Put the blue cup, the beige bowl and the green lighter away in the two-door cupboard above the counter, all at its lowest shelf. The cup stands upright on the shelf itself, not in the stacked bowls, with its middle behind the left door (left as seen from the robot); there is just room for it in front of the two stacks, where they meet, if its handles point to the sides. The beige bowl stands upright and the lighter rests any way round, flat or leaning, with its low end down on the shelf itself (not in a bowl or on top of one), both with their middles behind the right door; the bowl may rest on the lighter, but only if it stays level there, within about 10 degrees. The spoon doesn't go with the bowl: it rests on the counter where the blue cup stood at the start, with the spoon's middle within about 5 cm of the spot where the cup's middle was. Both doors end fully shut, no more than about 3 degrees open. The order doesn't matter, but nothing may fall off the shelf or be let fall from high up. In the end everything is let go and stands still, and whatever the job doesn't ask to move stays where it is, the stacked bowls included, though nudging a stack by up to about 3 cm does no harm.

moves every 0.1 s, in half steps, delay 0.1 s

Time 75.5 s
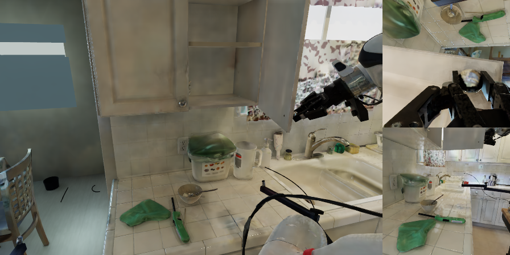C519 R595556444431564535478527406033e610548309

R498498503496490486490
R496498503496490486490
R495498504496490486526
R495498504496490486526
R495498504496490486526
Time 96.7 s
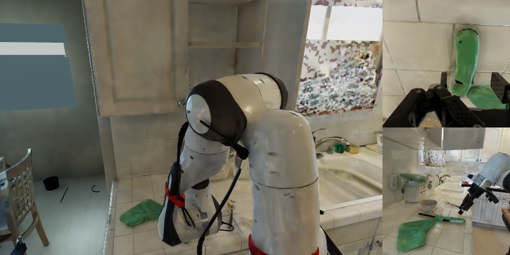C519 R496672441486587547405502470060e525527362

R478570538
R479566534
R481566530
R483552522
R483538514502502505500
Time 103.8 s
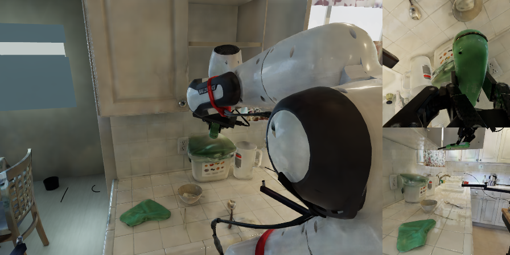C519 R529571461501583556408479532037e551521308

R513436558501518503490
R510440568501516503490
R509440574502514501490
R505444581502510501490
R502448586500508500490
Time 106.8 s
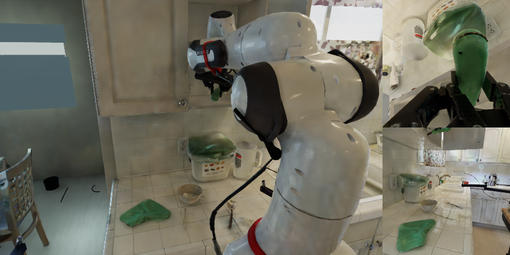C519 R531545496505581559407482532037e547518342

R499502493
R501502494
R501502494
R502504497
R502504497
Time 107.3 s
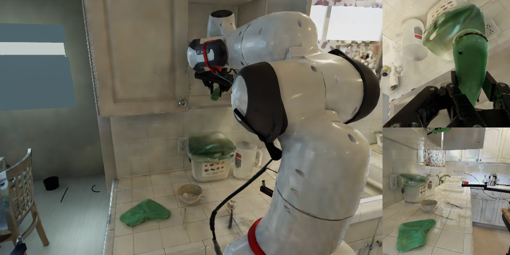C519 R531545495504581559407482532037e547518341

R501504498
hold
hold
hold
hold
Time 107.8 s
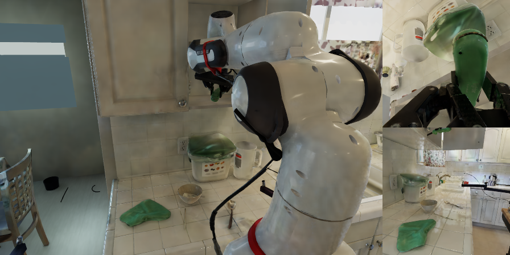C519 R532546495505581558407482532037e547518343

hold
R508506539
R515512575
R526520618
R529524652500498500490
R528522658
R523516651
R519510634
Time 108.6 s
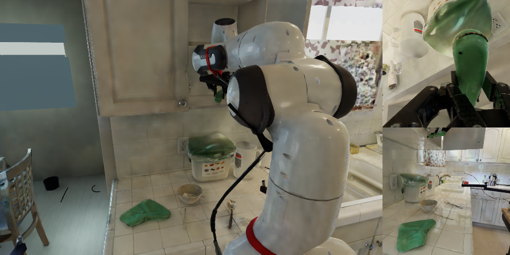C519 R538551514505582558407483532037e548522358

R514504618
R513502604
R513502595
R511502582
R511504575
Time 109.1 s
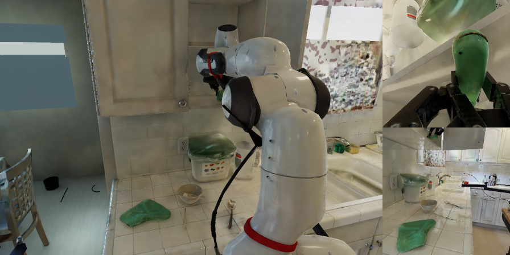C519 R542552529504581559407482532037e548528374

R507504561
R505504553
R502508545
R503512540
R502520538497498498490
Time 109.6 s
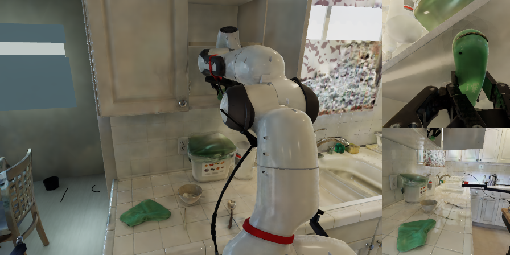C519 R543553535504581559407482531037e549533381

R502526538
R499524530
R496520523
R496512516
R495506513
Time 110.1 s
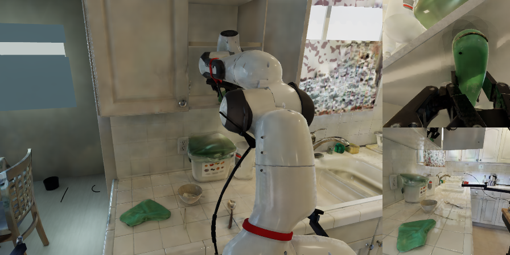C519 R544556538504582558407482531037e549536385

R493504512499500497518
R493504512499500497518
R494506510499500497518
R494506510498500499511
R493508508
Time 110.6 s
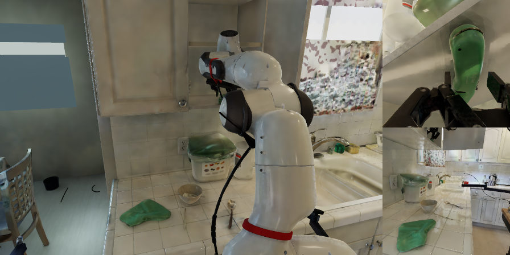C519 R544556539504581558407482531055e549536386

R495504504
hold
hold
hold
hold
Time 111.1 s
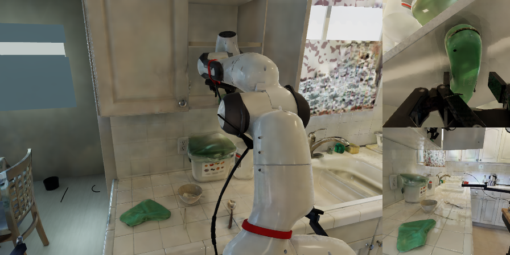C519 R543556540504582558406483531055e548537387

hold
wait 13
R499484477500502500500
R498466455503504499500
R495464440504506500500
R494468430506508501500
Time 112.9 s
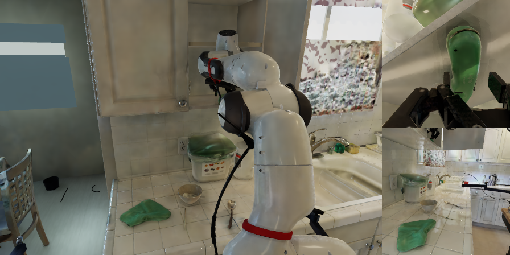C519 R543554536504582558407483531055e548535383

R493482432506510501500
R492496436508510502500
R493506439509512500500
R496508442510512499500
R497510441510514499500
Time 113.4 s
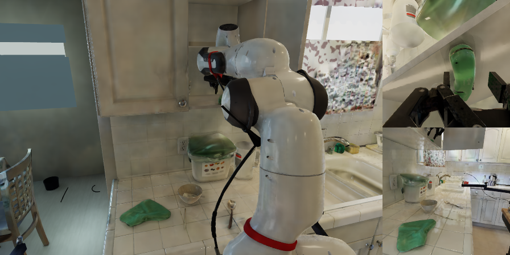C519 R542552524505580559409479535055e548526369

R495508440513514498500
R493508439514514499500
R492510436514514499500
R492512429514514499500
R492514424516514500500
